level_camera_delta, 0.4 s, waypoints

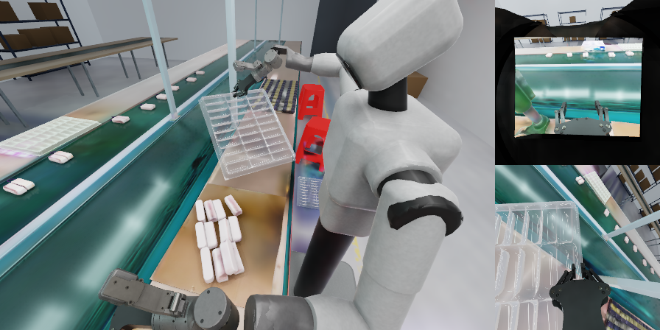R -69 348 1041, -75 65 10, -34 -51 79, 12. L -294 485 132, -96 26 10, 10 0 99, 72. Camera 684, 0 62 79, 100 0 0

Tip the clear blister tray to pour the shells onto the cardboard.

R522538528491511496488 L500500500500500500500
